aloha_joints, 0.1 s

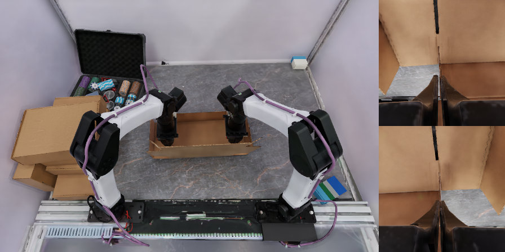R joints 30 105 75 -58 1 31, 256 -134 65, 4 0 -100, -1 -100 0, 1. L joints -34 106 78 -62 -2 -35, 245 121 71, -1 2 -100, 3 -100 -2, 1. Camera -110 12 852, 49 3 -87, 1 -100 -3
[-0.593, 1.858, 1.355, -1.078, -0.027, -0.618, 0.02, 0.530, 1.832, 1.301, -1.005, 0.024, 0.545, 0.02]

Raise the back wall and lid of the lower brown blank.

[-0.572, 1.941, 1.430, -1.126, 0.030, -0.569, 0.00, 0.503, 1.893, 1.361, -1.096, -0.029, 0.519, 0.00]
